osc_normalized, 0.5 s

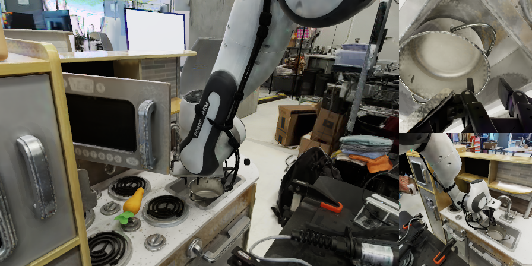R 700 -146 23, 26 -26 -93, 70 71 -1, 36. Camera 222 402 476, 59 -72 -36, -76 -65 4

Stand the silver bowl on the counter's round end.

[-0.002, 0.000, -0.152, 0.000, 0.000, 0.000, 0.19]
